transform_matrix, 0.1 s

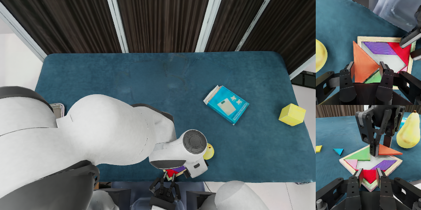R 133 -47 25, 87 -25 -42, -27 -96 1, 27. L 213 -104 35, 0 0 -100, -49 87 0, 46. Camera 103 -9 866, 40 2 -91, 3 -100 -1
right matrix: 0.404 -0.275 0.872 0.133 -0.107 -0.961 -0.253 -0.047 0.908 0.009 -0.418 0.025; gripper: 0.027
left matrix: -0.872 -0.490 -0.005 0.213 -0.490 0.872 -0.003 -0.104 0.006 -0.001 -1.000 0.035; gripper: 0.046

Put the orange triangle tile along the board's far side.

right matrix: 0.476 -0.281 0.833 0.123 -0.124 -0.960 -0.253 -0.047 0.871 0.017 -0.492 -0.002
left matrix: -0.880 -0.475 -0.006 0.215 -0.475 0.880 0.010 -0.096 0.001 0.011 -1.000 0.035; gripper: 0.006
